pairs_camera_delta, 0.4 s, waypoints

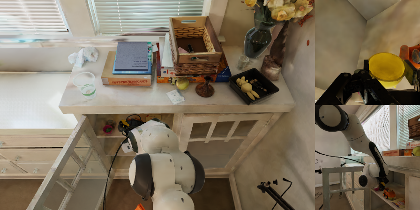R -196 114 1209, -49 -40 77, 74 27 61, 56. Camera 1143, 0 -61 -79

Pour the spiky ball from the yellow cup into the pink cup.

position x=+57 y=+10 z=-9 rotation rx=+5.6 ry=+8.5 rz=-7.8 grip=-41
